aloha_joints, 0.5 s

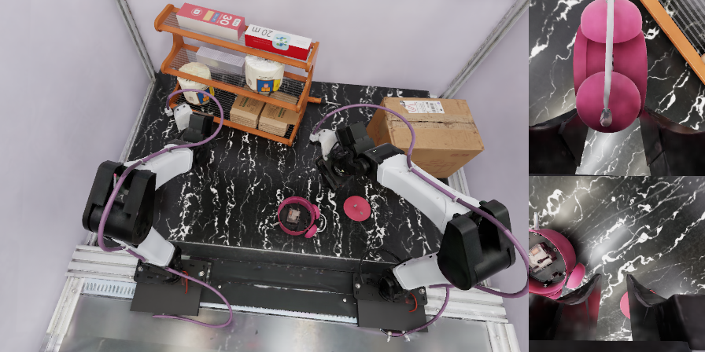R joints 28 88 60 -35 -11 -16, 285 -125 105, 31 39 -87, 73 -68 -4, 28. L joints -12 92 49 -4 -29 -37, 391 290 81, 68 35 -64, 55 -83 13, 57. Camera -114 46 882, 45 2 -89, 7 -100 1
[-0.211, 1.610, 0.852, -0.074, -0.511, -0.650, 0.64, 0.490, 1.533, 1.048, -0.611, -0.199, -0.274, 0.31]

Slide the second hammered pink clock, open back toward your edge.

[-0.067, 1.826, 1.182, -0.260, -0.750, -0.935, 0.18, 0.427, 1.800, 1.235, -1.008, -0.041, -0.316, 0.31]
